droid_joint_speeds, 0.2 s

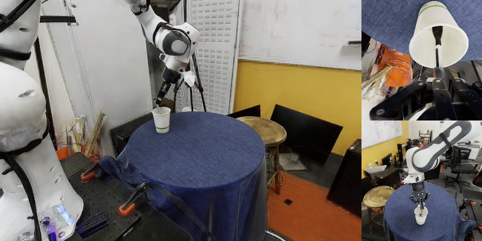R joints 0 24 5 -112 25 119 -134, 541 137 154, -26 39 -88, -85 -53 1, 9. Camera -51 -476 475, 69 57 -45, 62 -78 -3

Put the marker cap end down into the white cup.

[0.01, 0.13, -0.01, -0.01, 0.02, 0.13, -0.06, 1.00]
